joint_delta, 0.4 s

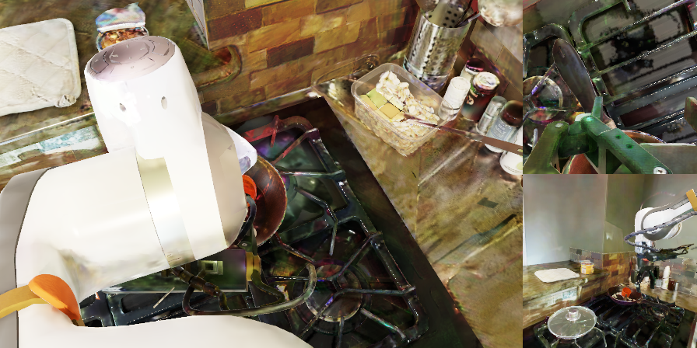R joints -10 -17 6 -136 -1 113 19, 418 -38 192, -13 -4 -99, 40 91 -9, 78. Camera 152 -6 815, 51 -21 -83, -38 -93 0

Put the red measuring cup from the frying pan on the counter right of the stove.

R459691463670504578565501
